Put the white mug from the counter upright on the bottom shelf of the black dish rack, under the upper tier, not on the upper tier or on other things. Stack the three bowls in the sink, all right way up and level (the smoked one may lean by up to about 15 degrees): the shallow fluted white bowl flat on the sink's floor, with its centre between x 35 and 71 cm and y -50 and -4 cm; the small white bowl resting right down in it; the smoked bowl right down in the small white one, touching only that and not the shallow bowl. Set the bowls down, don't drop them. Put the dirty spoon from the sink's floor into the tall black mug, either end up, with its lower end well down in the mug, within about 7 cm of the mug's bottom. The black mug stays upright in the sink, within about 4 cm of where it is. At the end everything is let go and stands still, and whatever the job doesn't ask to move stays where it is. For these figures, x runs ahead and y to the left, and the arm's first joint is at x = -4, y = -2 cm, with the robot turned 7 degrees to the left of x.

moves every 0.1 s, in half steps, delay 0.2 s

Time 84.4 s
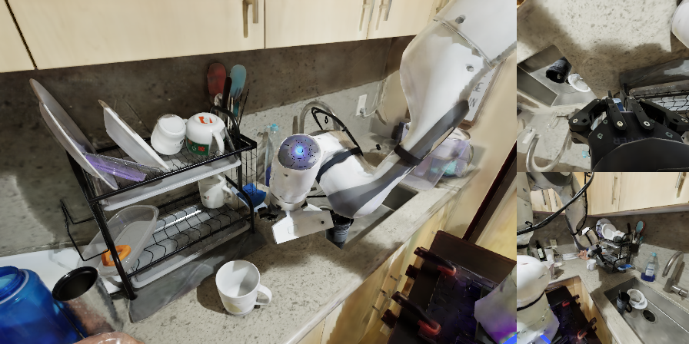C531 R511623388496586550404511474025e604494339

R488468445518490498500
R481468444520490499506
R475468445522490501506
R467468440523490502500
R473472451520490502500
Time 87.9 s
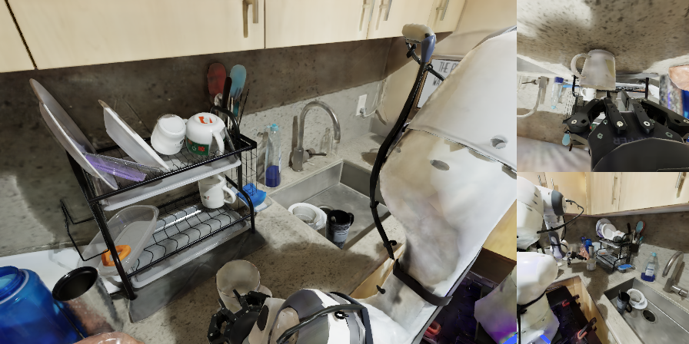C531 R479629333457544579415510449031e579511316

R503496500
R506500499
R506500499
R506502499
R504500501
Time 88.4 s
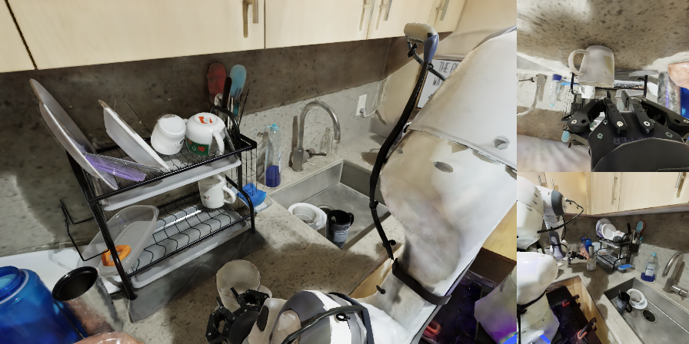C531 R478628333456542579415510448031e579511316

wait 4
R495506514
R489514526
R481524541
R476534551
R472538549
R467540543
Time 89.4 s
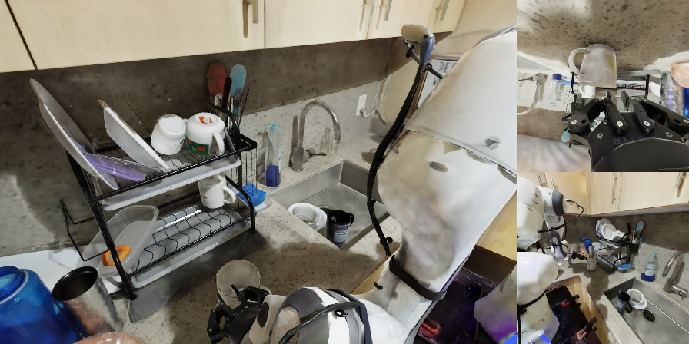C531 R478629336456541580415511448031e579512316

R466534530
R469530520
R474524509
R478522504
R480518501496498499469
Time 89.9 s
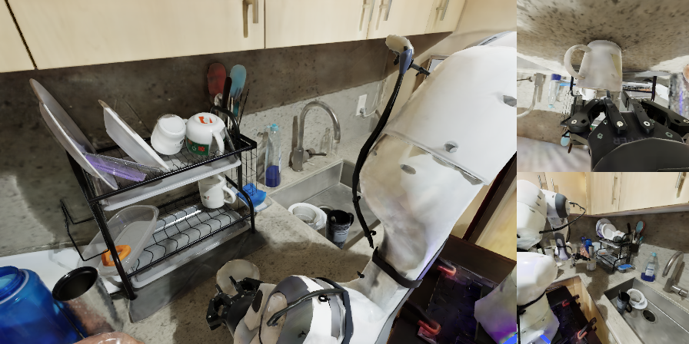C531 R476632343456540581415511449031e577514319

R482518502496498499469
R482516502496498499472
R483518503496498499482
R488516504497500498492
R490518500
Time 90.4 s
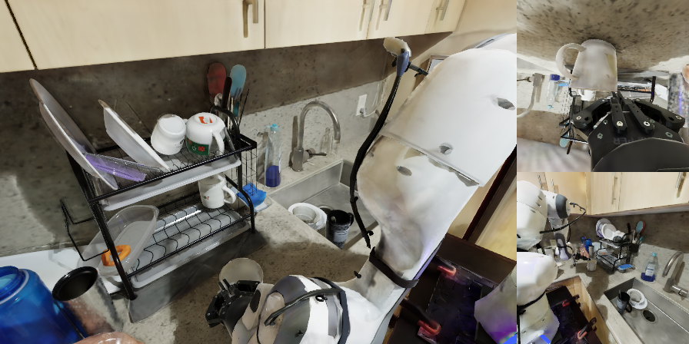C531 R475632343456540580415511448006e576515319

R491518499
R494518498
R497518498
R498518496
R500518497
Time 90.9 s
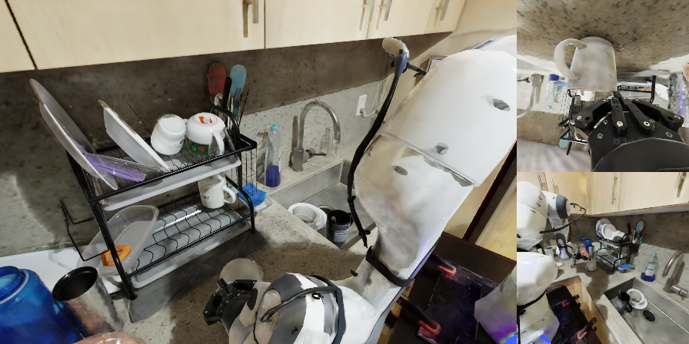C531 R473632344456540580415510448004e576515319

R500518497
R500494497
R500472497
R487436511498492496496
R477398525498488496496
R458372556500484497496
R442354582504482498496
R460384567504486498496
R465410563507488497496
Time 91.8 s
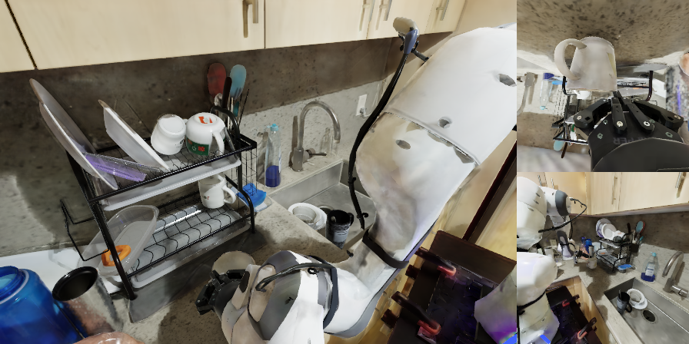C531 R467623348451543576418508443004e579511322

R465434549507486497496
R463444542507486497496
R462446539507488497496
R470448532506490499496
R471454526506490499496
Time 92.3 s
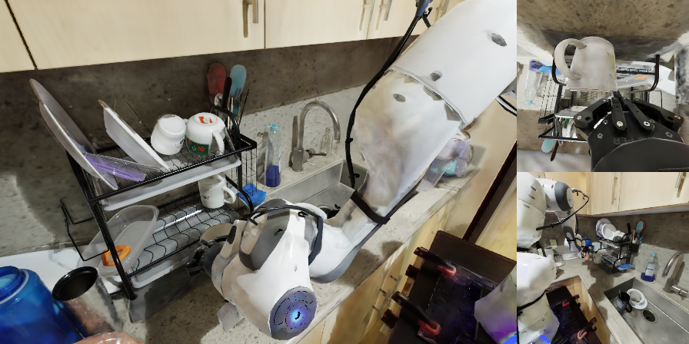C531 R461615359448544573421508439004e582508328

R474460523506492499496
R476462520506492499496
R477464518506494499496
R477466518506494499496
R477468518507494497496
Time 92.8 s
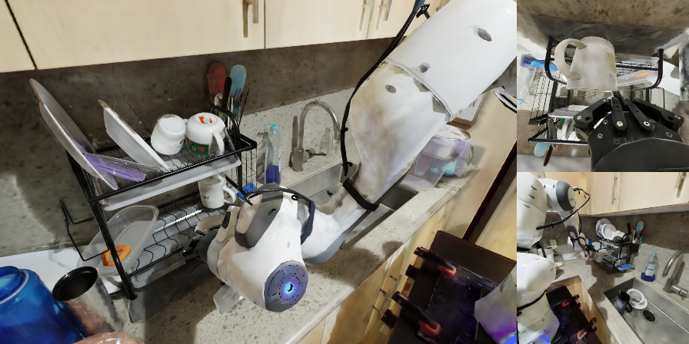C531 R457612364445544571423508436004e582508330

R474470519507492497496
R477470515507494500496
R480472511507494500496
R484472506506496499496
R486472502506496499496
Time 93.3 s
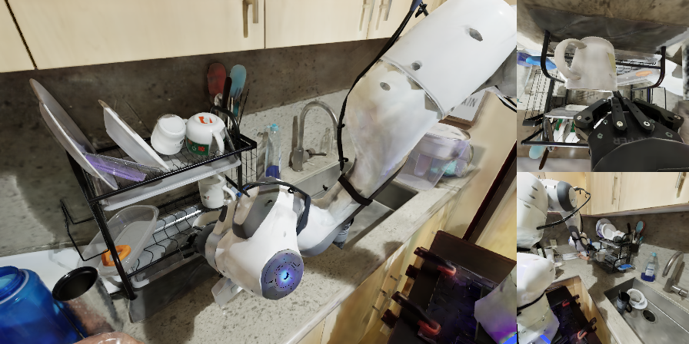C531 R456611366444544570425509435004e582508331

R488470504506496499496
R488470504506496499496
R490474503
R496480502
R502486501
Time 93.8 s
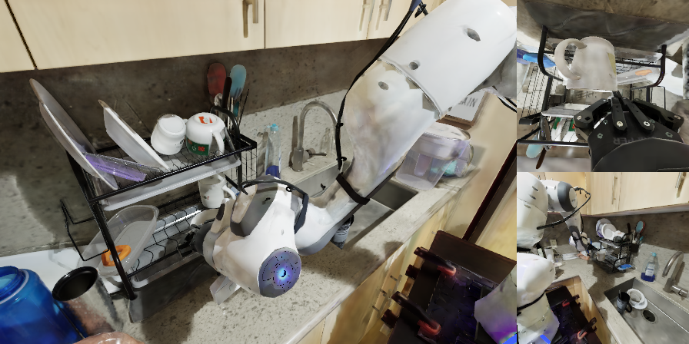C531 R454610367443543570426510434004e582508331

R504492501
R506494499
R506498499
R506500499
R507502500
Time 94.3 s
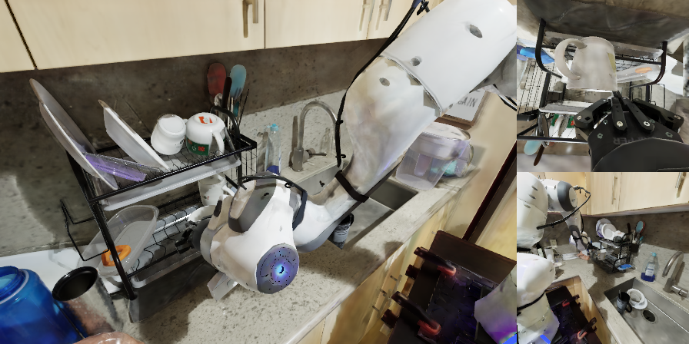C531 R453608367443542570426511433004e582508332

R507502500
R507500500
R506500499
hold
hold
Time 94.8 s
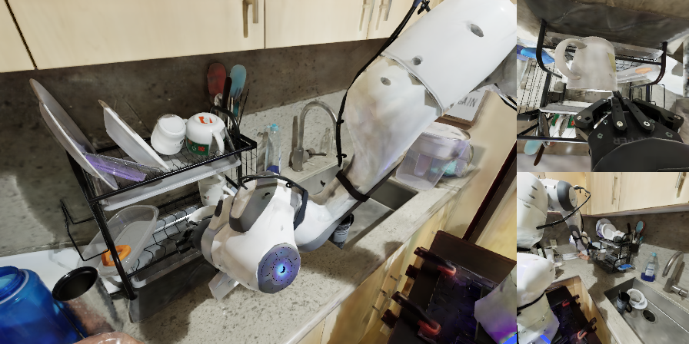C531 R453608367443542570426511433004e582508332

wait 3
R486500512
R474500526
R461500541
R447500551
R436504555
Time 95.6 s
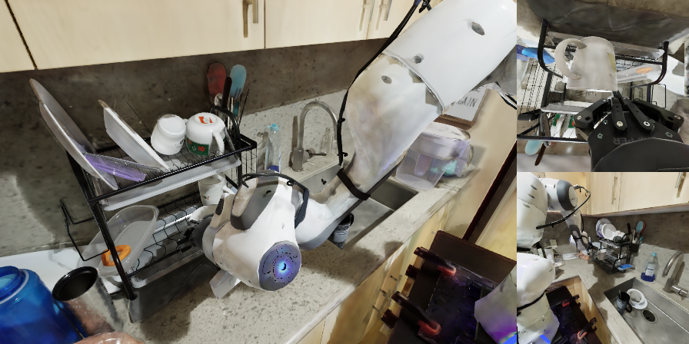C531 R454607368443542570426511434004e583508332

R429510555
R427514554
R426516553
R426518553
R426516553
